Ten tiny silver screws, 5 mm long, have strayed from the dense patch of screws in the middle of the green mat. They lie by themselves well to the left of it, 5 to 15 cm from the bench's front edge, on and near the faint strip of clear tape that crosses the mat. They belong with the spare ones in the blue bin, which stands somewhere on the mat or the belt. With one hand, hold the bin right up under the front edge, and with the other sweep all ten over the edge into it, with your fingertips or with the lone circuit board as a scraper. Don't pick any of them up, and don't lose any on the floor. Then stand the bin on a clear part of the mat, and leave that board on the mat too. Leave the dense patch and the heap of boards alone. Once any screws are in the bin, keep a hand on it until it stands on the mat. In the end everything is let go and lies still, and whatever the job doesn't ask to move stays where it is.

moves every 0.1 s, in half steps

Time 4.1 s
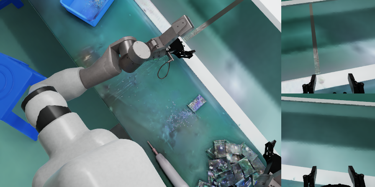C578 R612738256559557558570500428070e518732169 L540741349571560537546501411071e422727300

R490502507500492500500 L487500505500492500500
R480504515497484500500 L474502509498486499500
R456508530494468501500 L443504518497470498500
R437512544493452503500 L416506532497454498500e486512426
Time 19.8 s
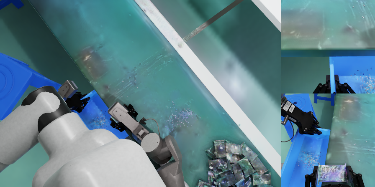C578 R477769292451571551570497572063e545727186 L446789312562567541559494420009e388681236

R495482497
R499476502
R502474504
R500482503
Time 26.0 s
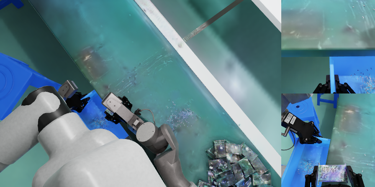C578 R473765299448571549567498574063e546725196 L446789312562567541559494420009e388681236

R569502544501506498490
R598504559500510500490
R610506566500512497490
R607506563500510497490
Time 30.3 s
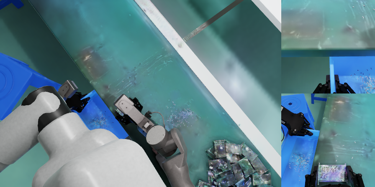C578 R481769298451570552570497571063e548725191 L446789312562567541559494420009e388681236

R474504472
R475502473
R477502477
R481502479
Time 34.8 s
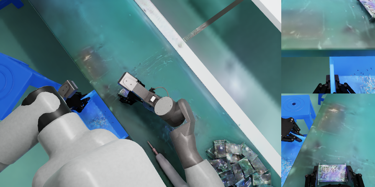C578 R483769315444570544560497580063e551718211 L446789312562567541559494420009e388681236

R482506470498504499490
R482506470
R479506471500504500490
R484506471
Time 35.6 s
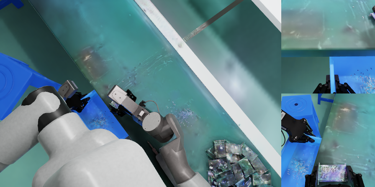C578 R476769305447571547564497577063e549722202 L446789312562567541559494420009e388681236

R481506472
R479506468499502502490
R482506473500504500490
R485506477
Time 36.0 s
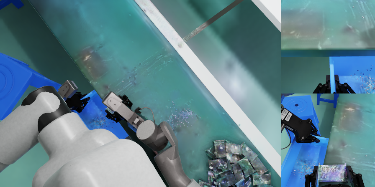C578 R473769301448570549566496575063e547724198 L446789312562567541559494420009e388681236

R490496486
R499486494
R504482498
R504480501
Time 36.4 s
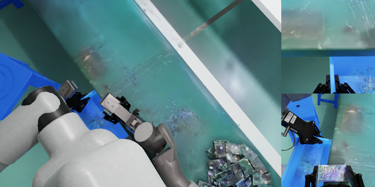C578 R471766299448571549566497575063e547724198 L446789312562567541559494420009e388681236

R504490501
R504498501
hold
hold
R508502513
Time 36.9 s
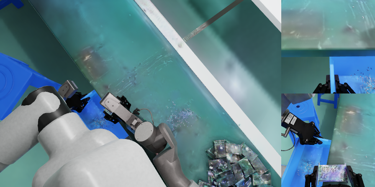C578 R472765299448571548566497575063e548724199 L446789312562567541559494420009e388681236

R514500525
R527500556500496500490
R538500578
R553498601501496498490
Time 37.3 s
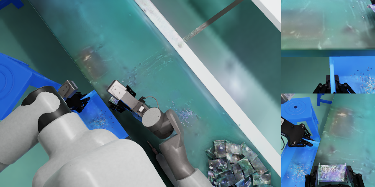C578 R477765311446570546564498577063e548720208 L446789312562567541559494420009e388681236

R555498610501494498490
R556498611500496497490
R554500604500496497490
R541508578
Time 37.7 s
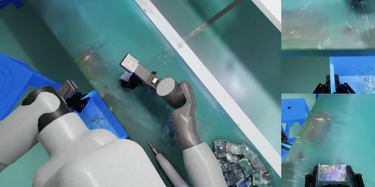C578 R486765331444570544560497580063e547712224 L446789312562567541559494420009e388681236

R531516554501500498490
R513524524
R506528509
R496520492
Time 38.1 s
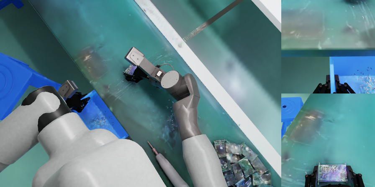C578 R489769336444570544560497580063e545710228 L446789312562567541559494420009e388681236

R488512482
R483506476
R484506471e513506482
R482506470e513506482
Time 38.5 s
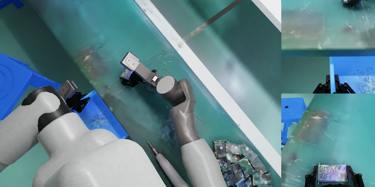C578 R485769332444570545560497580063e546712225 L446789312562567541559494420009e388681236

R484506471
R482506470
R479506471498502499490
R482506470
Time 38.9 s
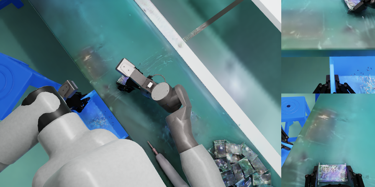C578 R482769327445571545561497579063e547714222 L446789312562567541559494420009e388681236

R479504471
R482506470
R481506472
R481506472
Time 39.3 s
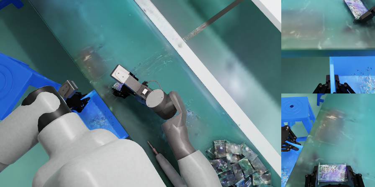C578 R478769321445571545561497579063e547716218 L446789312562567541559494420009e388681236

R481506472500502500490
R480506469
R480506469
R481506472
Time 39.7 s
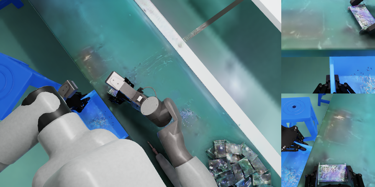C578 R474769316445570545562497579063e547719214 L446789312562567541559494420009e388681236

R481506472
R479506471500502500490
R479504471
R478506469
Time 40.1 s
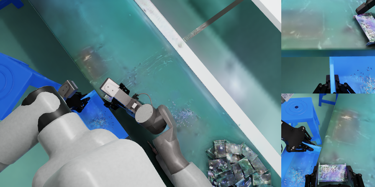C578 R470769311446570546562497578063e546721210 L446789312562567541559494420009e388681236

R481506472
R482506473
R483504476
R492496484
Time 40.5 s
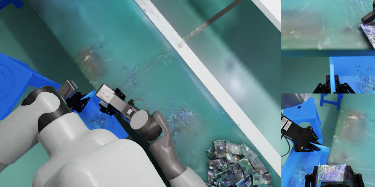C578 R466769306446570546562497578063e545722208 L446789312562567541559494420009e388681236

R499486494
R503482500
R503478502
R502488501
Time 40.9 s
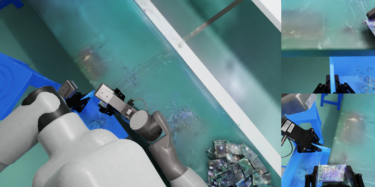C578 R466766306446571546562497578063e546722208 L446789312562567541559494420009e388681236

R502496501
hold
hold
R512500494498504499490
R523500489
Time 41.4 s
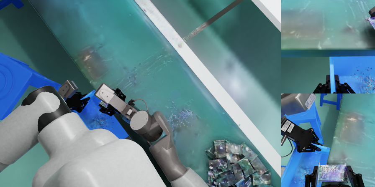C578 R467765306446571546563497578063e546722207 L446789312562567541559494420009e388681236

R549504476499508502490
R571506465499512502490
R590508456499516502490
R597506449499516502490
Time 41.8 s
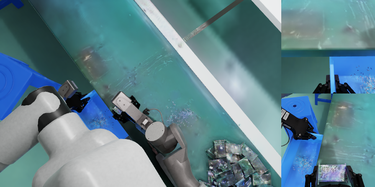C578 R482765298450570550569498572063e553721194 L446789312562567541559494420009e388681236

R595508452497514500490
R584506457497512500490
R558504470499510502490
R537504479499506502490
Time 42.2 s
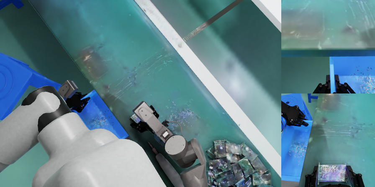C578 R497766291453571553575500567063e559718182 L446789312562567541559494420009e388681236

R514502490
R505502496
hold
hold
R501508498 L485500497
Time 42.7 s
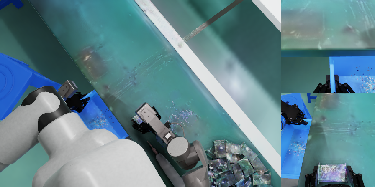C578 R498766290453570553575500566063e559718180 L446789312562567541559494420009e388680236

R501514498 L471500492
R501518498 L447504485e475472524
R501520498 L435504481e472466529
R501514498 L435496481
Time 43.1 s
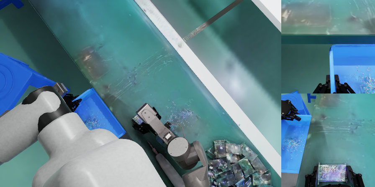C578 R498768290453570553575500566063e559718180 L438788310562566542560494420009e385676239

R498508499 L443484491
R500504500500500497514 L449452520
R500502500498500499508 L456428538
R500502500500500500506 L460408550
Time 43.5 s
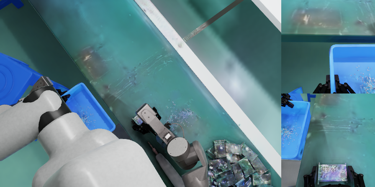C578 R498769290453571553575500566069e559718180 L427778314563567540559493420009e383667240

L457400550
R501490498 L452396561
R502476497 L454398561
R513452492500502500500 L477422560
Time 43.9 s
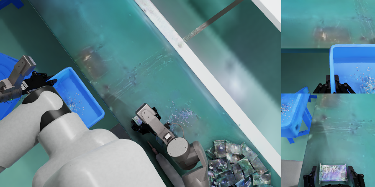C578 R498766289453571553575501566069e559717179 L420758325562567541560493420009e389666232

R524438487503504500500 L498444558
R555438478504512501500 L538470561e492540514
R580444466505518503500 L562488568e491564523
R600452458506522502500 L590490584
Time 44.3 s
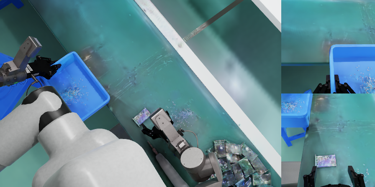C578 R510754284457569559581500559069e562712168 L427753338561568541561494421009e387673236

R603454455508524503500 L596494585
R596458458505522503500 L602496584
R589464460503520502500 L603498583e487590581
R564474472504514501500 L598498577e495588583
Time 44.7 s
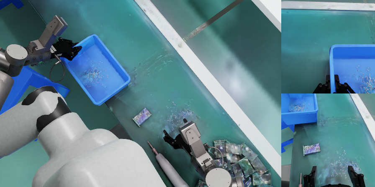C578 R528746276464565567588500547069e563704153 L445754354561568541560494420009e382687250

R541486480503508500500 L592496575
R517492490e493496485 L563510549
R505496496e493504495 L539522528
L515530510
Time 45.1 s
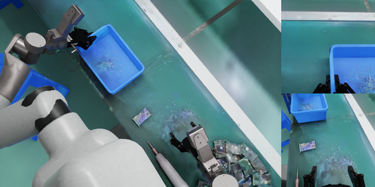C578 R532744274466565569590500544069e563701149 L456756363562567541560495420009e383696261

L508528503
L502516501
L502504501
hold
